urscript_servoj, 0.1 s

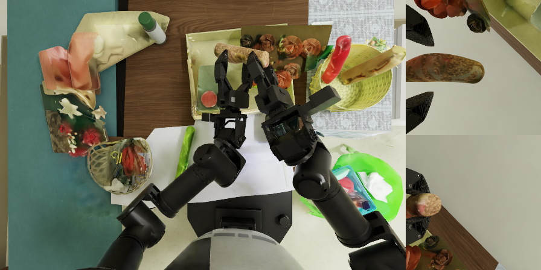R joints 0 -21 30 -120 -72 1 -36, 522 -54 301, 91 28 -30, -7 -62 -78, 31. L joints -12 10 -48 -91 157 -26 -37, 555 1 245, 100 -7 1, 4 72 70, 75. Camera 303 -6 934, 2 15 -99, 0 -99 -15
servoj([-0.0024, -0.3644, 0.5199, -2.0859, -1.2585, 0.0089, -0.6231]) # right
rq_move(169) # right
servoj([-0.2028, 0.1744, -0.8382, -1.5881, 2.7462, -0.4604, -0.6440]) # left
rq_move(48) # left

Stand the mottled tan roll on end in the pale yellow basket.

rq_move(189) # right
servoj([-0.1637, 0.1923, -0.8480, -1.6378, 2.7338, -0.4812, -0.6531]) # left
rq_move(44) # left
